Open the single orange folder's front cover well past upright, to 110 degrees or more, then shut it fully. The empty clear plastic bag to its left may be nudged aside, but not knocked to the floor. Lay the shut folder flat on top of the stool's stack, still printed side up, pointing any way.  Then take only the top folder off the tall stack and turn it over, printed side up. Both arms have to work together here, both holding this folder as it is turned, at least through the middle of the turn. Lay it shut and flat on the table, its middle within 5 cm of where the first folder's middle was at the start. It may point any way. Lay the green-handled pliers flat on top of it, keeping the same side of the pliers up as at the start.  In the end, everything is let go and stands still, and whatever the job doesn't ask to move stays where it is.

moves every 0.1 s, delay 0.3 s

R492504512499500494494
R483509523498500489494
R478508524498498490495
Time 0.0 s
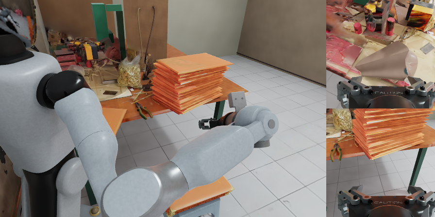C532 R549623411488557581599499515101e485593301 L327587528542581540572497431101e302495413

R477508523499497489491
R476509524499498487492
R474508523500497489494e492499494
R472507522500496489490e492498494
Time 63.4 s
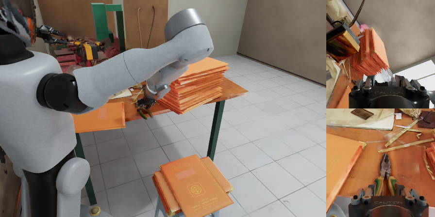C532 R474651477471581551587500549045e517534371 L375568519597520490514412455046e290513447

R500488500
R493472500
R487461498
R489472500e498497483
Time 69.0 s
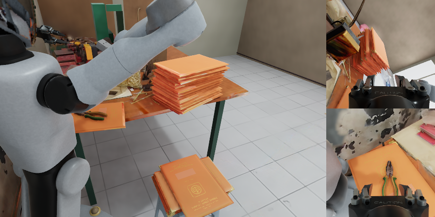C532 R424613450443581515526501596061e510521367 L375568519597520490514412455046e290513447

hold
hold
hold
hold
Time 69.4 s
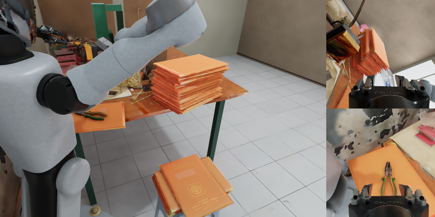C532 R424612451443581515527500596061e510521366 L375568519597520490514412455046e290513447

hold
hold
hold
hold
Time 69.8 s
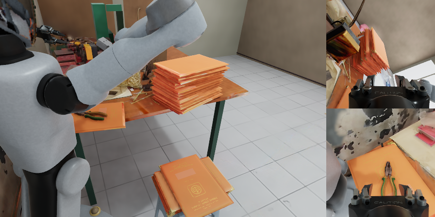C532 R424612451443581515527500596061e510521366 L375568519597520490514412455046e290513447

hold
hold
hold
hold
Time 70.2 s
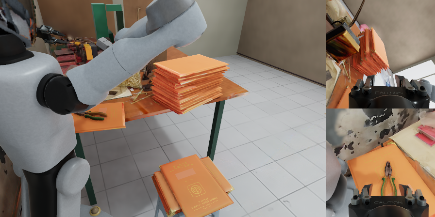C532 R424612451443581516527500596061e510521366 L375568519597520490514412455046e290513447

done
